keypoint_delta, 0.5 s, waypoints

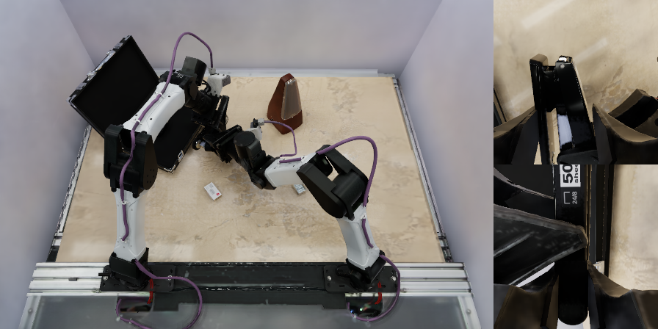R -116 859 555, -58 29 76, 27 95 -16, 25. L -97 856 603, 46 86 23, 82 -31 -49, 53. Camera 955, 0 88 48, 100 0 0

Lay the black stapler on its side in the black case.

R502499498489462507510539494 L495500504497500502504498498
